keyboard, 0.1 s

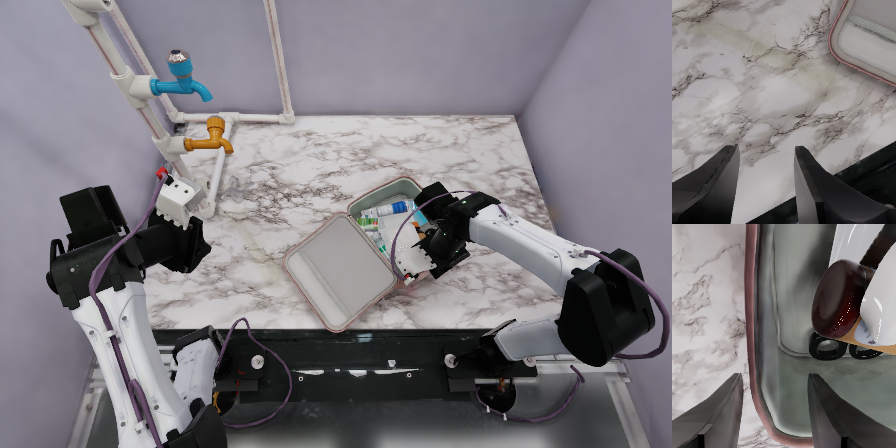R 261 769 344, -2 100 2, -55 -3 84, 38. L -257 588 288, 37 65 67, 88 0 -48, 32. Camera 852, 0 87 49, 100 0 0

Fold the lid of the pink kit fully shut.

R> w1 z2 L> x1
